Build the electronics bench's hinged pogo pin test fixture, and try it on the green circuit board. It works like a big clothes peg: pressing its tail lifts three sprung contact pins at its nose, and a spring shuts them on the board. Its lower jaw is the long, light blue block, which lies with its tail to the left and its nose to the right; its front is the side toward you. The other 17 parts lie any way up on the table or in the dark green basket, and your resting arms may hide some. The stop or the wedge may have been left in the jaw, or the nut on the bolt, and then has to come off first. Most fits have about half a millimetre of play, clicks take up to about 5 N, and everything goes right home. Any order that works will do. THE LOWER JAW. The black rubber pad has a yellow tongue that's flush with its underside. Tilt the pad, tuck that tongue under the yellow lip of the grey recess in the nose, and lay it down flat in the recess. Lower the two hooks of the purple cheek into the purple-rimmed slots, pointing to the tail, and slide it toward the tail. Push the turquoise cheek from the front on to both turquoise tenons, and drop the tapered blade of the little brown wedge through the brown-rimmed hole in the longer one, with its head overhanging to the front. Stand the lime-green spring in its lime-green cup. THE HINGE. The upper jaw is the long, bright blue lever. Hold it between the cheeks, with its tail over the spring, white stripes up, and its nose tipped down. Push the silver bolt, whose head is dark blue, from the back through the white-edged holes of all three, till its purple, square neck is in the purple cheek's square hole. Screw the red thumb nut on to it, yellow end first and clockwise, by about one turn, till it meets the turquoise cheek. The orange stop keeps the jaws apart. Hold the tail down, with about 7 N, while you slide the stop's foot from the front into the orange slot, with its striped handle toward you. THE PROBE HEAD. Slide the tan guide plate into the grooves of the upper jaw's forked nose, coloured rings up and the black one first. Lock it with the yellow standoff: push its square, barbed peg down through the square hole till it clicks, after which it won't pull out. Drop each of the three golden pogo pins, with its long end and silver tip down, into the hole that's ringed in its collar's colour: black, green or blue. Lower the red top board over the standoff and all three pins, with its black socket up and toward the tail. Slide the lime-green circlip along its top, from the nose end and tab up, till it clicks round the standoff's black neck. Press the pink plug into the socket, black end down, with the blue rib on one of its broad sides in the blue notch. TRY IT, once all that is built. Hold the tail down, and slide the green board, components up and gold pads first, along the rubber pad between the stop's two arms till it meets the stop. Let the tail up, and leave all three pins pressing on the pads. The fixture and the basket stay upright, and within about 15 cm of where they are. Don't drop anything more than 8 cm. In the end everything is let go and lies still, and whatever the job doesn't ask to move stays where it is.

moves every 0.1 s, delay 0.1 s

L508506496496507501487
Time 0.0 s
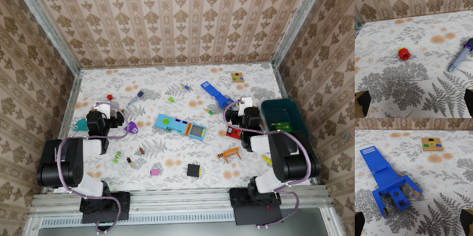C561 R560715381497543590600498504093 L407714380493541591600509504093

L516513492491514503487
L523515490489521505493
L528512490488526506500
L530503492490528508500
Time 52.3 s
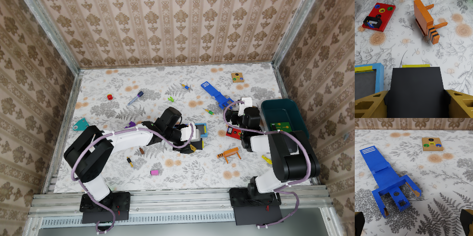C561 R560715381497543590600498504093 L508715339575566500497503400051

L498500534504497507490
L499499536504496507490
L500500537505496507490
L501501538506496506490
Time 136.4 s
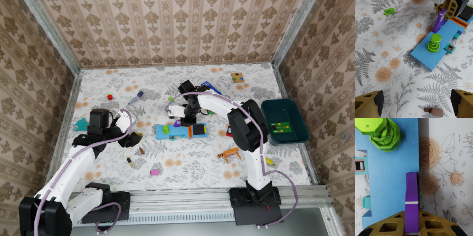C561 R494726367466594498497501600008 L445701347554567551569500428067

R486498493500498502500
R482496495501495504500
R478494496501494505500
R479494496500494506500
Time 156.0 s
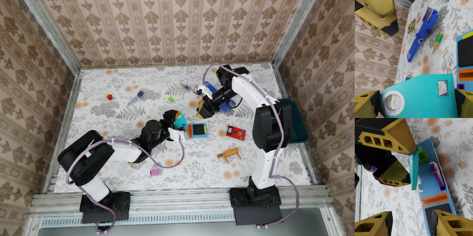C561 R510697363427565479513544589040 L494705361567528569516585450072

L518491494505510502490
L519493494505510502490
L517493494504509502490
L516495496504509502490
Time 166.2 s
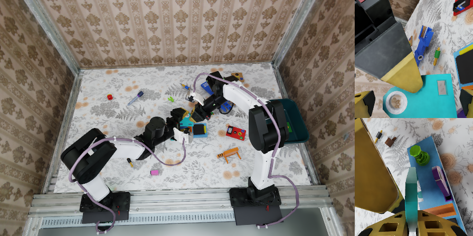C561 R502705361428566478515545588008 L500702358575526560505589455084

R499497499 L483501492
R500498499 L482505491498498501500
L485505494498498501500
L487504496498498501500
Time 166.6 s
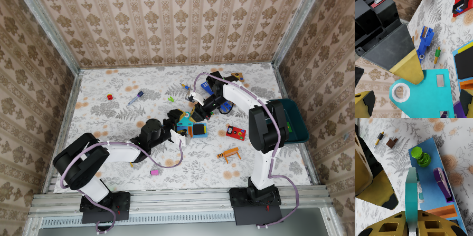C561 R502705361428565478514546588008 L497701356575526560505589455084

L487502496
L486502494
L486501494499498500500
L486503494
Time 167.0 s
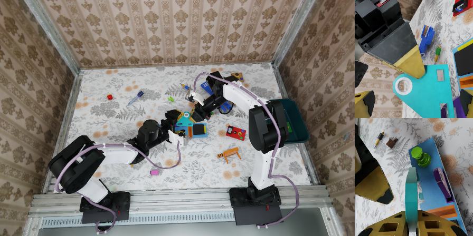C561 R502705361428565478514546588008 L495699355575525561506589456084

L489505496
L491504498
L492504499
L493505499
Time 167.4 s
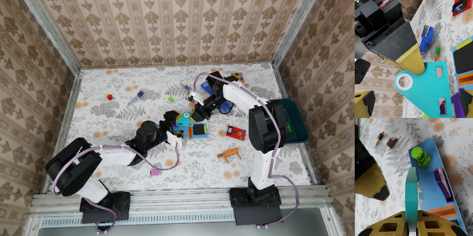C561 R502705361428565478514546588008 L494699354575525561506589456084

L493505499
L493506499
L494505499
L496503499
L498501500
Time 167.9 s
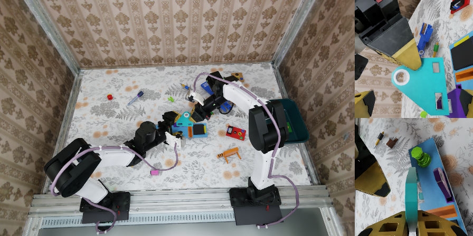C561 R502705361428565478514546588008 L492700353574526561506589455084

hold
hold
hold
hold
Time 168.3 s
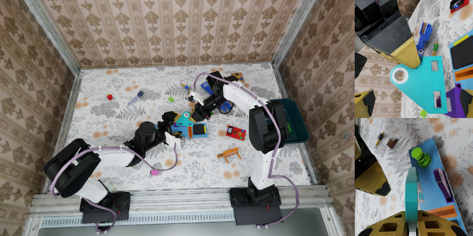C561 R502705361427565478514545588008 L492700354574526562506589455084

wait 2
R501499503507499501493 L491509495492497501500
R503497506513499503493 L482518489484494503500
R499497506521497504493 L472518485478491501500
R494497507526496504493 L466515484475489500500
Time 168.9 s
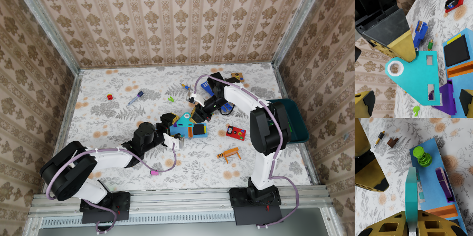C561 R502704359426565481512540591008 L488702351573533561508584446084

R488502502528496504493 L464513485474488498500
R484506498529495504493 L465512485473488497500
R481512489527494503493 L465514487473488496500
R481514487525495502493 L466515486472489496500
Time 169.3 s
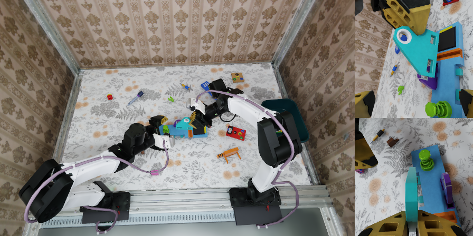C561 R500706353424564490504520598008 L477701348567541563521570432084

R484514491522496502493 L468515487472490495500
R485513495519497502493 L470513486472491494500
R486509504518499503493 L472512488473491494500
R487507508517500503493 L473508489474491493500
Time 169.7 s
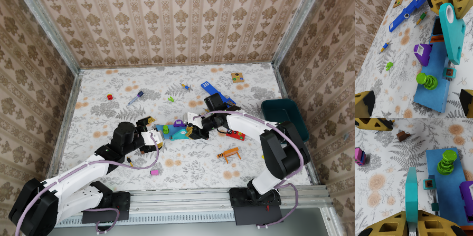C561 R497712344423564494497506600008 L465702346561550561537551422084

R488511506512501502493 L475504491475491492500
R488517502507501501493 L477498494476491492500
R490520502503502500493 L480494496478491491500
R492521505 L481493497478491491500
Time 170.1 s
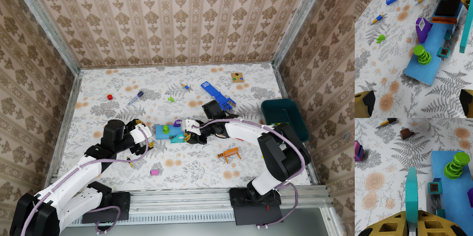C561 R495716341422562495493499600008 L455704345556560558552529420084

R495520511501504498493 L484493499482492492500
R497521512500504498493 L488491501486493493500
R497520512499504497493 L493490502489495494500
R498517511499503498493 L498492502492498495500
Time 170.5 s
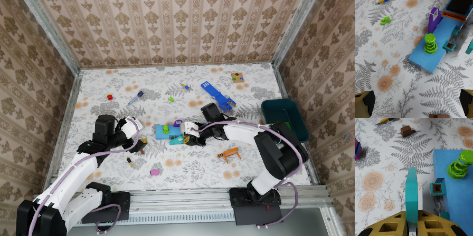C561 R494719342422562496493498600008 L448703346553564556563514424084

R499518511499503498493 L498493502492498496500
R499517512500503498493 L498496501491498496500
R498517513500503498493 L498496502491498496500
R498517512500503498493 L499496502492498496500
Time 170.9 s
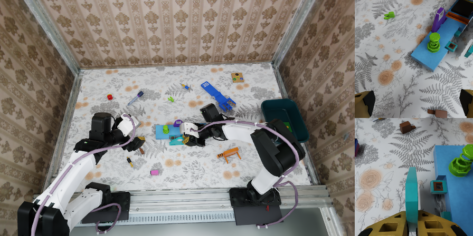C561 R494721342422563495493500600008 L446702346552565555567507427084

R499518512500503498493 L500495503493499496500
R499518513500503498493 L500495504494499497500
R499516512500503498493 L502495503496500497500
R500513512500503498493 L504496502497502498500
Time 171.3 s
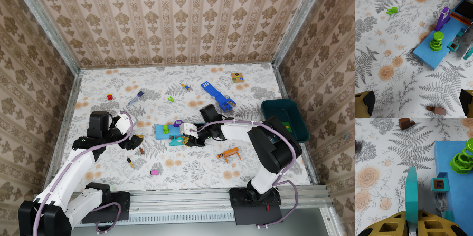C561 R494724342423563494493501600008 L444701347552567554570503429084

R500510512501503499493 L504496501498502498500
R499510512501503499493 L504496502498503499500
R499510512501503499493 L504496502498503499500
R500510511501503499493 L504496502
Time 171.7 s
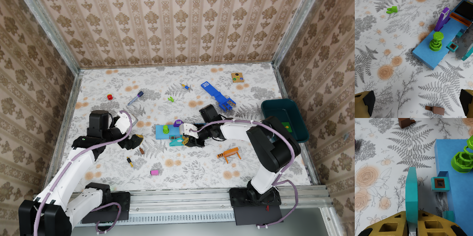C561 R493725343423563494493501600008 L444701347552567552570501429084

R500508510501503498493 L503498500
R500503509502503499493
R499500507
R499499505
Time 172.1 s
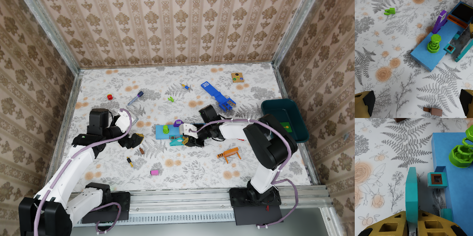C561 R493727344423564496495499600008 L445701347554567551569499428084

R499499503
R500499502
hold
hold
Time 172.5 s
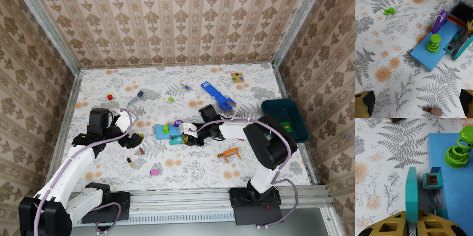C561 R493727345423564498496499600008 L445700347554567551569499428084

hold
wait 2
R500500500
R500501500498499500493
R500501503
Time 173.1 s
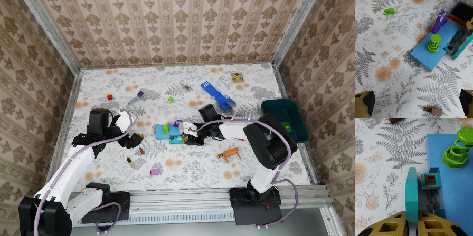C561 R493726346423564498496499600008 L445700347554567551569500428084

R500501503
hold
R500500496
R501501495
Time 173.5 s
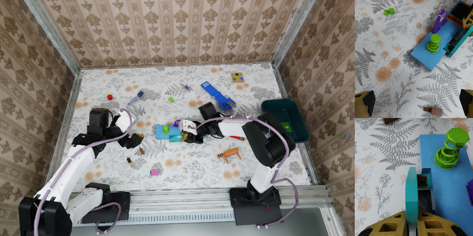C561 R493726348423564498497499600008 L445700347554567551569500428084

R501501496
R501501497
R500501498
R500500499
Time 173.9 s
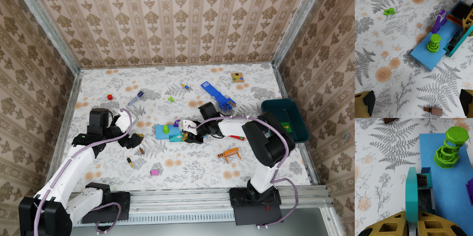C561 R493726349423564498498500600008 L445700347554567551569500428084

R500500499
R500500499
R500501498
R500501498
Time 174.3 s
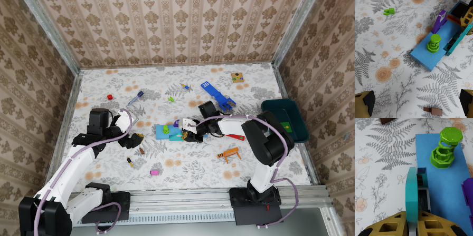C561 R493726350424564498498501600008 L445700347554567551569500428084

R500500498
R500500497
R500500496
R500501494
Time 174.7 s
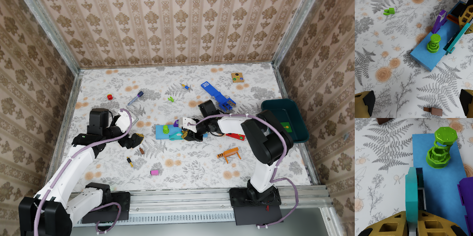C561 R493726351424565499499501600008 L445700347554567551569500428084

R500501494
R500501495
R500501496
R500500497
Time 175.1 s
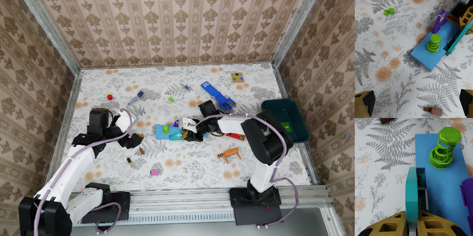C561 R493727350423564497496500600008 L445700347554567551569500428084

R500500498
hold
hold
hold
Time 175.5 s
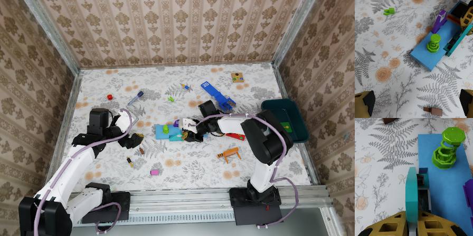C561 R493727350423564496495501600008 L445700347554567551569500428084

hold
R500500501500501500508
R500500502
R500500503
R500500504
R500500505
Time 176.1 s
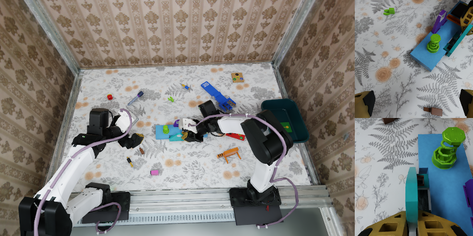C561 R493727350423564496495501600008 L445700347554567551569500428084

R500500506
R500500505
R500501504
R500499509502501500500
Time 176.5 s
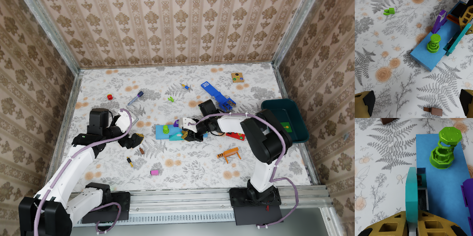C561 R493727350423564496496502600008 L445700347554567551569500428084

R501499513503502500500
R500498516505502500500
R500497514505502500500
R500497515506502500500
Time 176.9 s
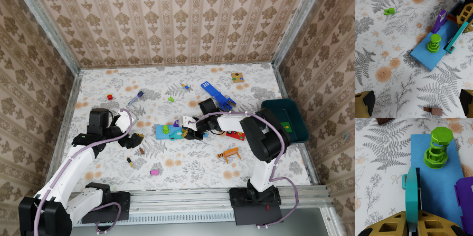C561 R493727353423564497497502600008 L445700347554567551569500428084

R500496516507502500500
R500495518508502500500
R500495518508502500500
R500495517508502500500
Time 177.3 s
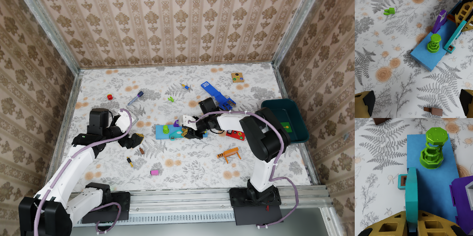C561 R493727354423564497497500600008 L445700347554567551569500428084

R500495517507503500500
R500495517507503500500
R500495517507503500500
R500495517507503500500
R500495517507503500500
R500495517507503500500
R500495517507503500500
R500495516507503500500
R500495516507503500500
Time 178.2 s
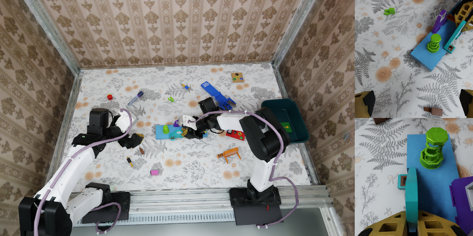C561 R493727354423564497496501600008 L445700347554567551569500428084

R500495516507503500500
R500495516507503500500
R500498504502501500490
R500501494497499500492
R500502490496498500493
R500502490496498500514
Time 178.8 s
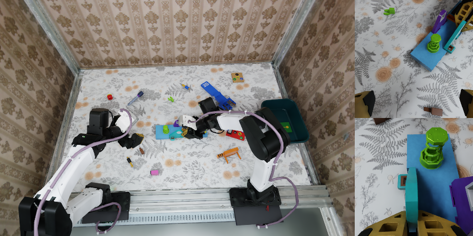C561 R493727354423564497496501600008 L445700347554567551569500428084

R500502490496498500512
R500502491496498500510
R500503489495498500500
R507500487495498499500
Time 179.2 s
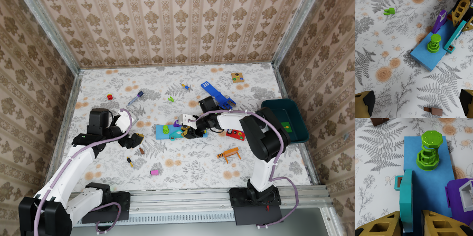C561 R493726355423563498497500600019 L445700347554567551569500428084

R514497485494498498500
R518492488496498499500
R519485492498499499500
R512483492
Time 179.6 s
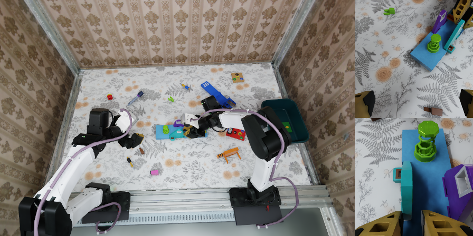C561 R497726356424565498498501600019 L445700347554567551569500428084

R506483491
R501489485498497501500
R500493482496497500500
R500494482496497500500
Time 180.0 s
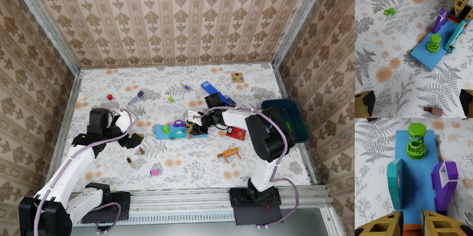C561 R499724358423564500499498600019 L445700347554567551569500428084

R500494482496497500500
R500495484497497501500
R500498486497498501500
R500502488496498501500
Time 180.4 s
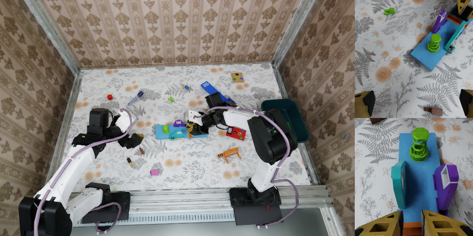C561 R499721356423564500498498600019 L445700347554567551569500428084

R500504490496499500500
R499503494
R499502497
R499501498
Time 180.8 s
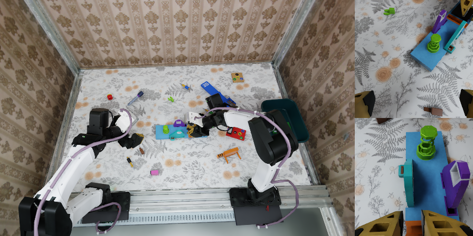C561 R500722354424564497497501600019 L445700347554567551569500428084

hold
hold
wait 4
L499505494499506505460
L499511489498513510460
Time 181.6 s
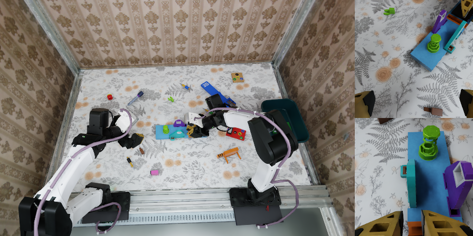C561 R499722354423564497497502600019 L445701347554567551569500427065

L499512487499519515472
L499512485499522517493
L499512484499523518500
L498512483499523519500
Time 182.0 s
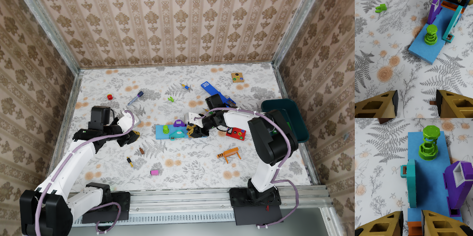C561 R499722354423564497497502600019 L445702347551575542552512416038

L499513482499524519500
L498513482498523519500
L498513481498523519500
L497513481498523519500
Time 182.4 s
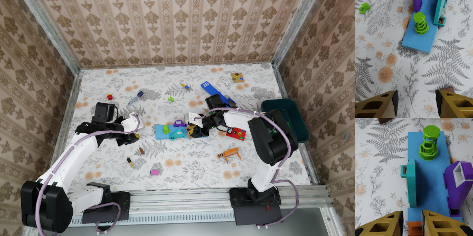C561 R499722354423564497497502600019 L445704346547581535533520408038

L497514480498523519500
L496514481498523519500
L496514480497523519500
L495514481497523519500
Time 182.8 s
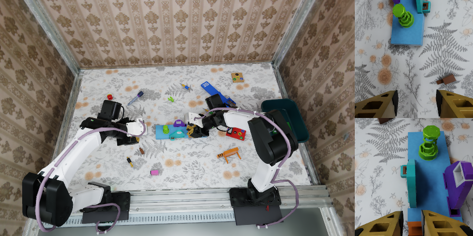C561 R499722354423564497497502600019 L446706344540587528509527404038

L496514480497523519500
L495514480497523520500
L494514480497523520500
L493514481497523520500
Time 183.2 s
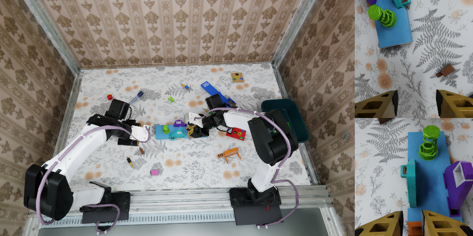C561 R499722354423564497497502600019 L448709342531592523484529406038

L493514481497522520500
L493514481497522520500
L492515481497522521500
L491515482497522521500
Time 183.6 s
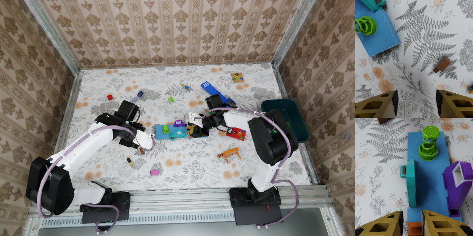C561 R499722354423564497497501600019 L449712340520596520460527413038

L490515483497522521500
L490515484498522521500
L490515485498522521500
L490515485497522521500
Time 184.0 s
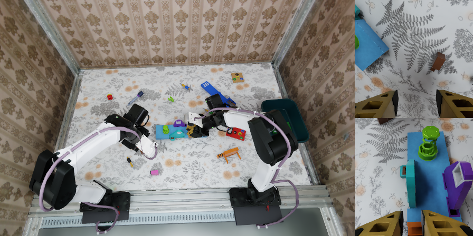C561 R499722354423564497497501600019 L450716338508598519436520426038

L490516484496520520500
L490515483496518518500
L489512484495514515500
L489511486496512514500
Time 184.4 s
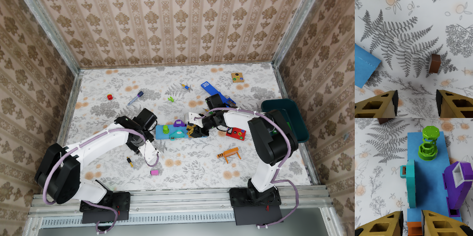C561 R499722354423564497497501600019 L452719337501598519424513436038

L488513487496512514500
L489511487496510512500
L487512487495508511500
L486513487495506510500
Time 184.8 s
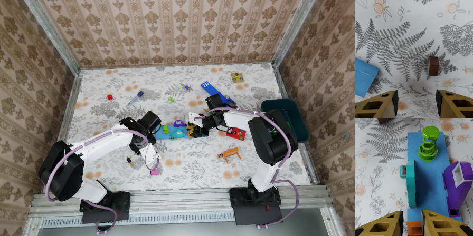C561 R499722354423564497497501600019 L452721336496598520418508443038

L486514486494506510500
L487513486494505509500
L487512485494504508500
L487510486495503508500
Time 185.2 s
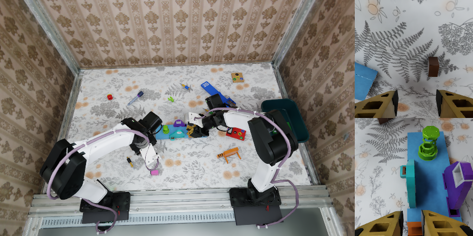C561 R499722354423564497497501600019 L452722336495598519417506445038

L486510485495503507500
L486510485495502507500
L486510485494502507500
L488506488495502506500
